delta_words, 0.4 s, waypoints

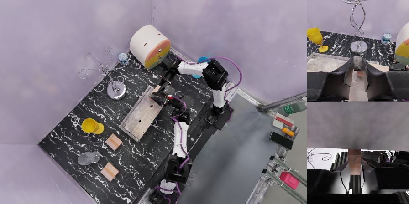R 37 864 331, -60 7 -80, 80 0 -60, 21. L 10 797 271, -92 0 40, 40 0 92, 22. Camera 1056, 1 96 28, 100 -1 0

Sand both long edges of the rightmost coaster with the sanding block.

R right 3 up 3 near 5 tipaway 1 tipright 1 close 21 L left 1 up 16 near 9 ccw 3 close 22
